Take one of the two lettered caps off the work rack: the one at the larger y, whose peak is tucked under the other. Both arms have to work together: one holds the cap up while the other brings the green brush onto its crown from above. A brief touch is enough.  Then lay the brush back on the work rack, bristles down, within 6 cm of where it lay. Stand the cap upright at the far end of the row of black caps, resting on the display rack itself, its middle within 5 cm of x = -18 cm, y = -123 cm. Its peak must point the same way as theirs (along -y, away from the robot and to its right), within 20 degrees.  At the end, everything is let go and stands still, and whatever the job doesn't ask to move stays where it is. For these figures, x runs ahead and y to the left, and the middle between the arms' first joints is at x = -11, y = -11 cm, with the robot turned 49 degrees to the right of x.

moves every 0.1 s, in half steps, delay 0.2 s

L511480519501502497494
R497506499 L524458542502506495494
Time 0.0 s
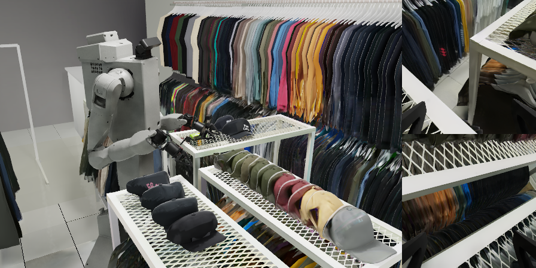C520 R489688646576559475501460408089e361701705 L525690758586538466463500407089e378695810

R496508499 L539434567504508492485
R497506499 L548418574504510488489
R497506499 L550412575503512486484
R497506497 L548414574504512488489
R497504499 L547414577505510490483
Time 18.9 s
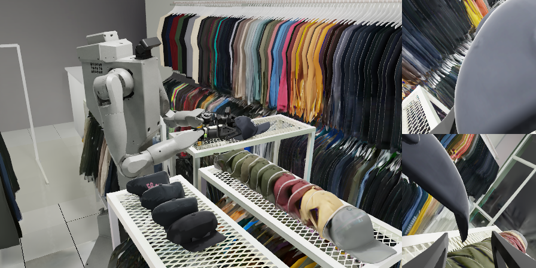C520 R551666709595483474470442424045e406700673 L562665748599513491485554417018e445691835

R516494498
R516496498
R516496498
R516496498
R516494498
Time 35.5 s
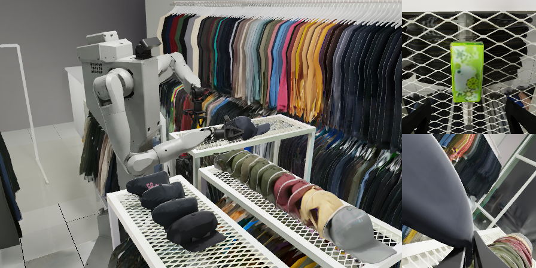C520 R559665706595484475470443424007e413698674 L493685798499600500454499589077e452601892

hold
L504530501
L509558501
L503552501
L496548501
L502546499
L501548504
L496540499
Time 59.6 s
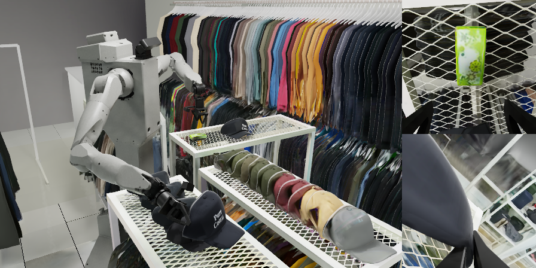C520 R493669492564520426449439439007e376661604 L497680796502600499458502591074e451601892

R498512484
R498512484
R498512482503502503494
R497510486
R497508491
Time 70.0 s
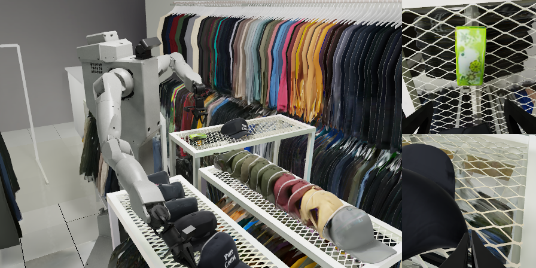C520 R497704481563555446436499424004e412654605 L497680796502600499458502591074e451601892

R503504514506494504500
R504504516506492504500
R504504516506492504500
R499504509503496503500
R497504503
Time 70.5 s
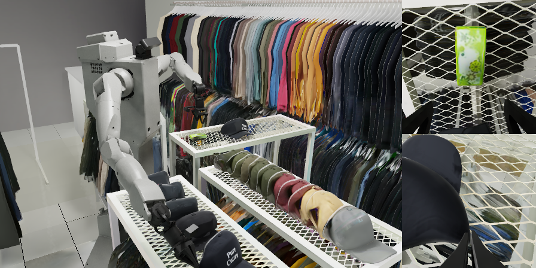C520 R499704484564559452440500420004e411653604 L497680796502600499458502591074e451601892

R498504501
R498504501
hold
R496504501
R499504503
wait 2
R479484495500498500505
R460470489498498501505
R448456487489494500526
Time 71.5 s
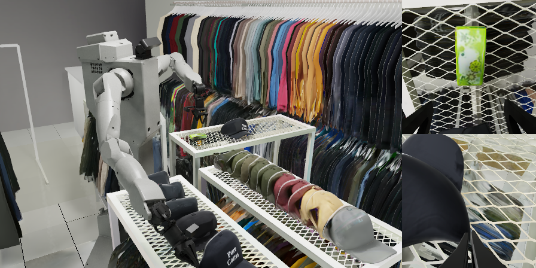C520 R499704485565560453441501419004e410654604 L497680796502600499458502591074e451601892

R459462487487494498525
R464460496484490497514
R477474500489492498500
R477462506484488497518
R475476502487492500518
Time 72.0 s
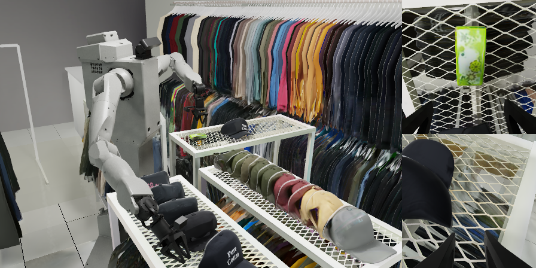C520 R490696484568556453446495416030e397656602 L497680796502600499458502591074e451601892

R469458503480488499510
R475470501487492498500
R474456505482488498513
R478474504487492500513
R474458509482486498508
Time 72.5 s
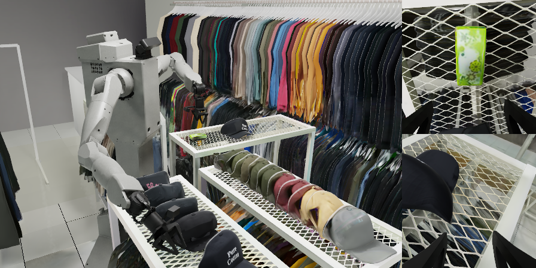C520 R484688486573550453454485413050e385658602 L497680796502600499458502591074e451601892

R478474504487490498500
R488484502493494498500
R495500498
hold
R502496499
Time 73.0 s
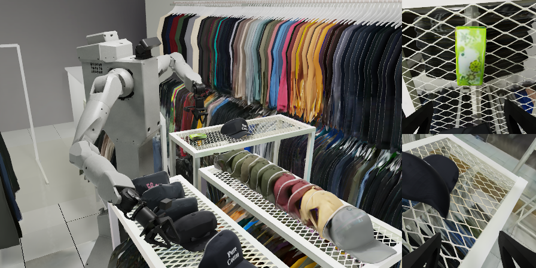C520 R480683487576546454460477411059e377657601 L497680796502600499458502591074e451601892

hold
hold
hold
hold
hold
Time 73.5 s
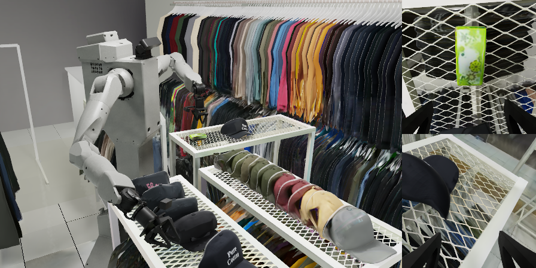C520 R480683487577545455460478411059e377657601 L497680796502600499458502591074e451601892

hold
hold
hold
hold
hold
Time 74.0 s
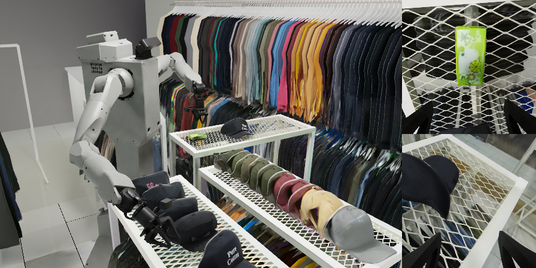C520 R480683487577545454460478411059e377657601 L497680796502600499458502591074e451601892

hold
hold
hold
hold
hold
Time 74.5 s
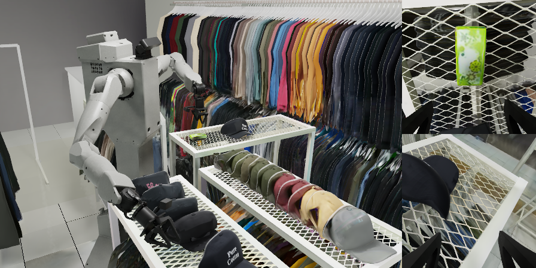C520 R480683487577545454460478411059e377657601 L497680796502600499458502591074e451601892

done
